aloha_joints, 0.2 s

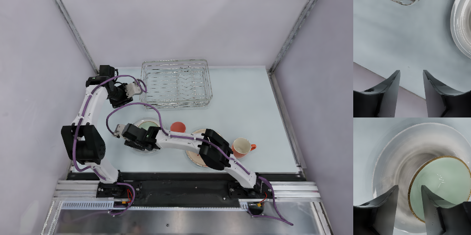R joints 71 134 113 -33 15 -10, 226 215 70, 43 47 -77, 90 -32 30, 37. L joints 1 98 89 -59 13 71, 389 310 176, 39 -22 -89, -89 -34 -30, 37. Camera -176 11 955, 52 2 -86, 1 -100 -2
[0.016, 1.705, 1.557, -1.029, 0.227, 1.246, 0.42, 1.241, 2.330, 1.968, -0.570, 0.255, -0.168, 0.42]

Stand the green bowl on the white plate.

[0.016, 1.705, 1.557, -1.029, 0.227, 1.246, 0.42, 1.241, 2.335, 1.975, -0.584, 0.254, -0.161, 0.42]
